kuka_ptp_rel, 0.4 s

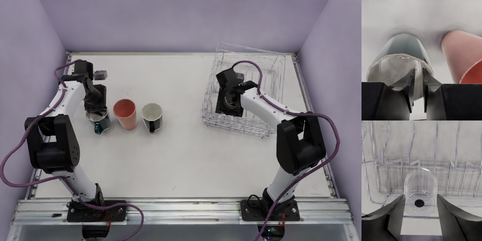R joints 23 101 73 -39 15 32, 360 -176 96, 45 -9 -89, -20 -98 0, 48. L joints 4 99 75 -46 6 2, 357 315 104, 33 -8 -94, 0 -100 8, 12. Camera -165 16 968, 49 -1 -87, 0 -100 1

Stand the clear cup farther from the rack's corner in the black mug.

R: PTP_REL {A1 -0.18, A2 -0.93, A3 8.52, A4 -9.70, A5 -0.26, A6 -0.64}
R: GRIP(3.9)
L: PTP_REL {A1 -0.09, A2 -0.67, A3 9.20, A4 -9.01, A5 2.52, A6 -1.63}
L: GRIP(11.4)
